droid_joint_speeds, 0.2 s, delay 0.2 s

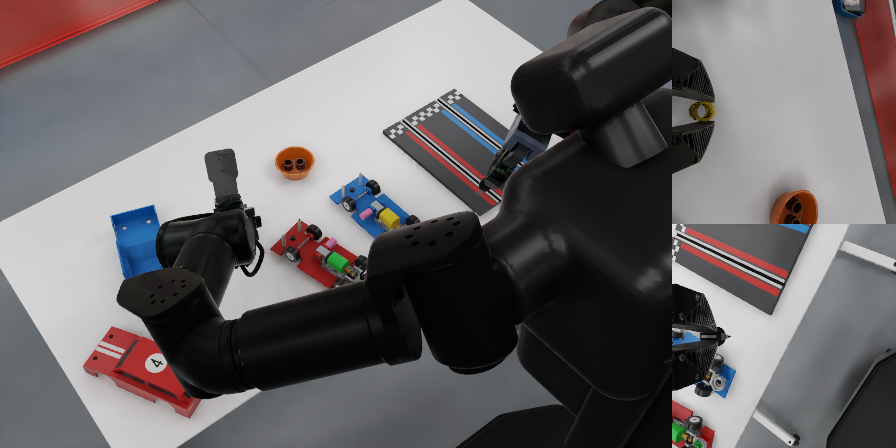R joints -104 -70 122 -138 58 -36 48, 312 -174 142, 29 17 -94, -51 86 0, 7. L joints -60 50 -86 -88 81 22 19, 578 192 31, 63 -26 -73, -39 -92 0, 19. Camera -280 566 1170, 51 -36 -78, -59 -81 -1

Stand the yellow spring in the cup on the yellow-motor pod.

[0.00, 0.00, 0.00, 0.00, 0.00, 0.00, 0.00, 1.00, -0.15, 0.04, 0.06, -0.48, 0.35, 0.34, 0.42, 0.94]
